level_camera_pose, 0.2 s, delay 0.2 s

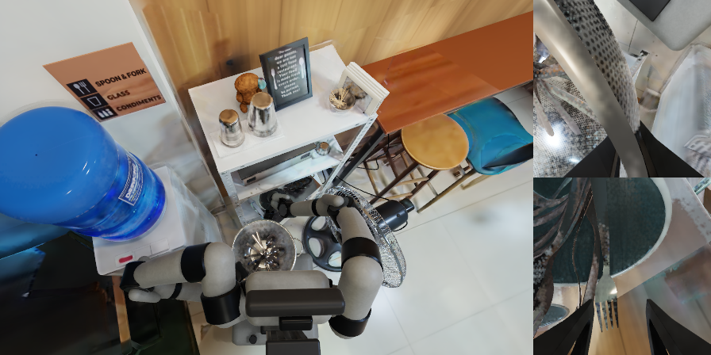R 24 1227 410, -19 80 57, -96 -28 7, 41. L -100 1225 56, 20 91 36, -75 38 -55, 11. Camera 680, 1 93 36, 100 -1 0
R506807352481580557404472507041 L475806264520591536425538445011

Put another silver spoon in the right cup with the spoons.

R517801344465589530410459515057 L475806264520591536425538445000
